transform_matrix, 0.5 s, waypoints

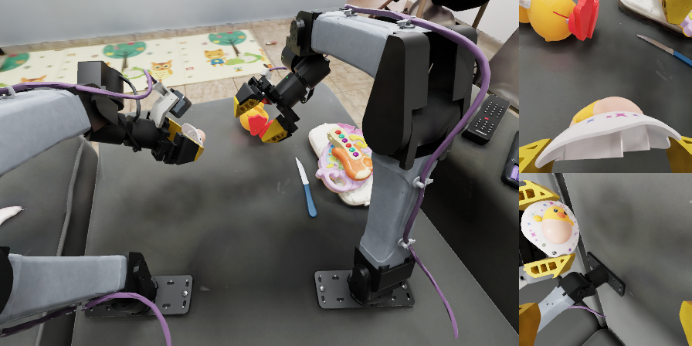R 310 -1 181, -33 73 -60, 0 -63 -77, 89. L 291 140 151, 36 -70 -61, -79 -58 20, 69. Camera -63 6 529, 57 -4 -82, -3 -100 3
right matrix: 0.944 0.002 -0.329 0.310 0.255 -0.634 0.730 -0.001 -0.207 -0.774 -0.599 0.181; gripper: 0.089
left matrix: 0.498 -0.787 0.364 0.291 -0.411 -0.583 -0.701 0.140 0.764 0.199 -0.614 0.151; gripper: 0.069

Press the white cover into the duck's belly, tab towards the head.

right matrix: 0.887 -0.241 -0.394 0.305 0.238 -0.493 0.837 0.057 -0.396 -0.836 -0.380 0.195; gripper: 0.084
left matrix: 0.359 -0.833 0.421 0.275 -0.273 -0.525 -0.806 0.133 0.893 0.174 -0.416 0.174; gripper: 0.064
